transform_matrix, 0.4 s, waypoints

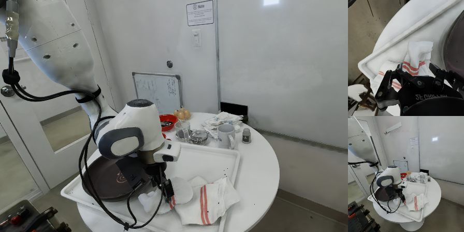R 457 -148 63, 0 0 -100, 36 93 0, 88. Camera 133 -518 589, 70 56 -44, 57 -81 -14
matrix: -0.932 0.363 -0.003 0.457 0.363 0.932 -0.001 -0.148 0.003 -0.003 -1.000 0.063; gripper: 0.088

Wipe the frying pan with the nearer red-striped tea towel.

matrix: -0.935 0.355 0.005 0.461 0.355 0.935 0.002 -0.151 -0.003 0.004 -1.000 0.045; gripper: 0.045
